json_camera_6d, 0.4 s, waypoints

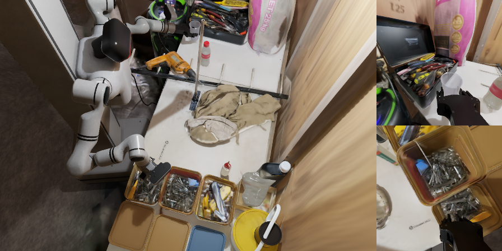R -168 216 1297, 3 41 91, -67 68 -29, 22. L 29 -533 1648, 83 -6 55, 35 84 -42, 52. Camera 1327, 0 -45 -89
{"right": {"position": [-0.168, 0.216, 1.297], "rotation": [0.741, 0.601, -0.299, -0.670, 0.684, -0.289], "gripper": 0.022}, "left": {"position": [0.029, -0.533, 1.648], "rotation": [0.435, -0.545, -0.716, 0.348, 0.836, -0.425], "gripper": 0.052}}

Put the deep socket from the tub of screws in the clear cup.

{"right": {"position": [-0.168, 0.216, 1.297], "rotation": [0.742, 0.600, -0.299, -0.670, 0.684, -0.289], "gripper": 0.022}, "left": {"position": [0.016, -0.480, 1.558], "rotation": [0.473, -0.376, -0.797, -0.041, 0.894, -0.446], "gripper": 0.046}}
